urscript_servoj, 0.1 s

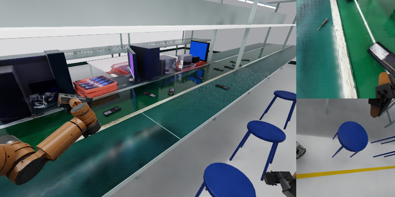R joints 81 -102 59 86 -109 -113 -69, 445 -555 29, 56 -1 -83, 2 100 0, 150, tips -94 -46 167, -184 -207 116, -161 -231 111, -38 -91 42, -19 -109 35. L joints -135 -80 -83 58 -125 65 -50, 832 464 89, -15 12 -98, 35 94 6, 77, tips -94 68 154, -122 148 153, -97 167 151, -37 90 43, -18 109 35. Torso joints 375. Base. Camera 86 0 600, 89 0 -47, 0 -100 -1
servoj([1.4202, -1.7720, 1.0309, 1.5035, -1.8946, -1.9762, -1.2046]) # right
rq_move(0) # right
set_thumb([-0.094, -0.046, 0.167]) # right
set_index([-0.184, -0.207, 0.116]) # right
set_middle([-0.161, -0.231, 0.111]) # right
set_ring([-0.038, -0.091, 0.042]) # right
set_little([-0.019, -0.109, 0.035]) # right
servoj([-2.3575, -1.3987, -1.4486, 1.0047, -2.1826, 1.1404, -0.8736]) # left
rq_move(125) # left
set_thumb([-0.094, 0.068, 0.154]) # left
set_index([-0.122, 0.148, 0.153]) # left
set_middle([-0.097, 0.167, 0.151]) # left
set_ring([-0.037, 0.090, 0.043]) # left
set_little([-0.018, 0.109, 0.035]) # left
set_torso([0.375])
set_base([0.000, 0.000, 0.0000])

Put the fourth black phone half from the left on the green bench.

set_index([-0.184, -0.206, 0.116]) # right
set_middle([-0.160, -0.231, 0.112]) # right
rq_move(126) # left
set_thumb([-0.095, 0.069, 0.154]) # left
set_index([-0.123, 0.149, 0.153]) # left
set_middle([-0.098, 0.167, 0.151]) # left
set_ring([-0.037, 0.091, 0.043]) # left
set_base([0.002, -0.001, -0.0073])
